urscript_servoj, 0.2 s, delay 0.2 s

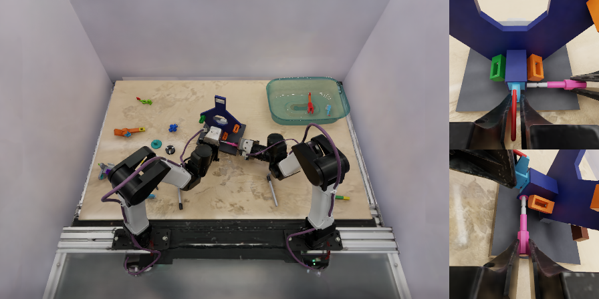R joints 24 113 36 61 -39 -42, 366 -39 47, 42 88 -22, 82 -27 50, 12. L joints -43 106 36 53 -24 -6, 369 48 62, 91 -30 -28, -31 -95 -1, 8. Camera -155 12 954, 48 0 -87, 0 -100 0
servoj([0.4274, 1.9809, 0.6316, 1.0733, -0.6752, -0.7287]) # right
rq_move(218) # right
servoj([-0.7587, 1.8481, 0.6316, 0.9274, -0.4229, -0.1054]) # left
rq_move(230) # left

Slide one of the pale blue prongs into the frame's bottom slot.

servoj([0.4382, 1.9901, 0.6448, 1.0733, -0.6640, -0.7231]) # right
rq_move(255) # right
rq_move(255) # left
